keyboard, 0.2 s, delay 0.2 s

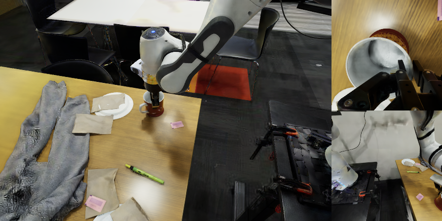R -44 590 608, -3 99 14, 14 14 -98, 18. Camera 668, 0 72 70, 100 -1 0

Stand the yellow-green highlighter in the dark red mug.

> r15 z21
